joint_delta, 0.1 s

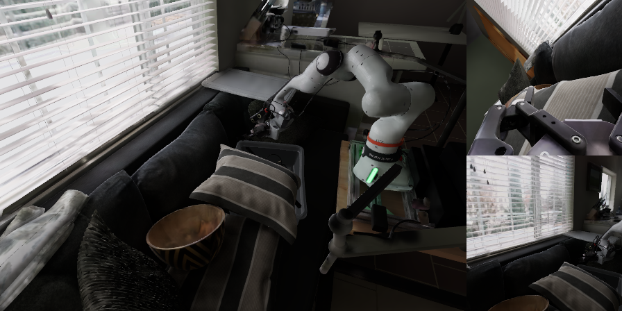R joints -54 72 21 -88 69 97 70, 612 -107 309, 52 85 8, 63 -31 -71, 88. Camera 219 1042 1080, 29 -75 -59, -93 -36 0

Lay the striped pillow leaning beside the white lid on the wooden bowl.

R552633468687482452801500
